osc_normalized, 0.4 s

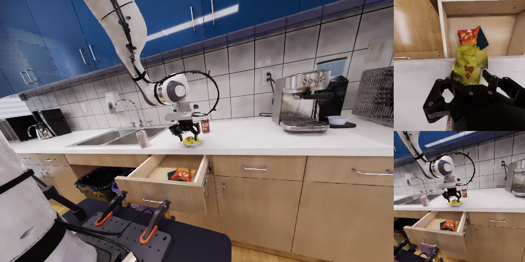R 541 -82 219, 1 1 -100, -3 100 1, 85. Camera -11 -343 464, 89 33 -30, 30 -94 -14

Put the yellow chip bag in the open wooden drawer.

[-0.055, -0.004, 0.001, 0.000, 0.000, 0.000, -0.95]
